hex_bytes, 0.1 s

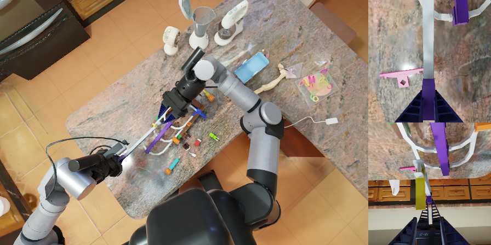R -91 775 145, -58 63 -51, 66 -1 -75, 28. L -275 833 -16, 20 96 20, 70 0 -71, 14. Camera 960, 0 99 17, 100 0 0

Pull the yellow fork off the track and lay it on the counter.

800800800800800800B7681B8078017D7816850FFF
